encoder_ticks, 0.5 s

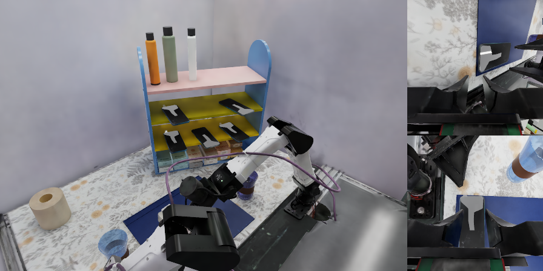R joints 70 117 81 0 -16 -12, 154 224 84, 2 82 -57, 100 0 3, 44. L joints 57 74 30 -66 45 54, 122 312 41, 46 -59 -66, 1 -74 67, 28. Camera -201 457 750, 60 -59 -54, -70 -71 0
2839,3379,2973,2049,1868,1908,44,2698,2891,2385,1302,2558,2665,28

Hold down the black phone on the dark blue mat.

2843,3419,2990,1987,1873,1903,44,2691,2893,2383,1317,2584,2656,27
